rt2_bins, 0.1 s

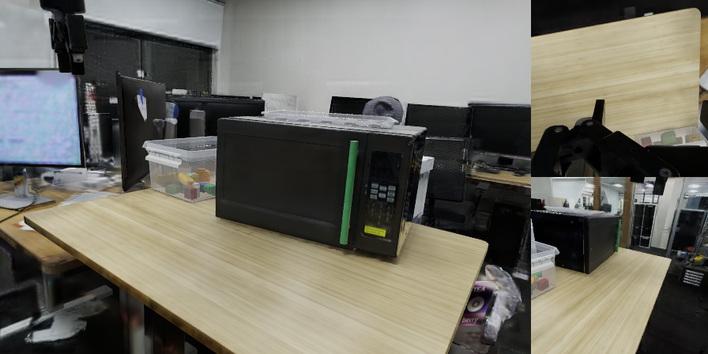R 451 141 330, 7 4 -100, 19 98 5, 88. Camera 105 -600 311, 79 57 -23, 60 -80 5

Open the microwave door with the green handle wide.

0 132 119 127 128 127 130 0
